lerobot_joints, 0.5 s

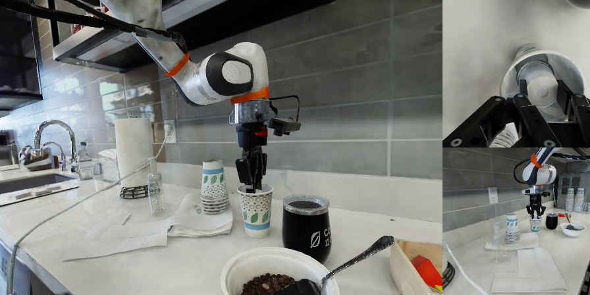R joints 55 17 -56 -123 18 130 -117, 552 4 105, -1 0 -100, -97 -24 1, 33. Camera 130 -317 268, 70 71 -9, 71 -71 -6
{"j1.pos": 55.1, "j2.pos": 16.9, "j3.pos": -56.2, "j4.pos": -123.4, "j5.pos": 18.1, "j6.pos": 130.5, "j7.pos": -116.5, "grip.pos": 39}

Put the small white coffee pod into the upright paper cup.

{"j1.pos": 53.3, "j2.pos": 18.9, "j3.pos": -54.3, "j4.pos": -124.8, "j5.pos": 21.0, "j6.pos": 133.7, "j7.pos": -118.8, "grip.pos": 0}
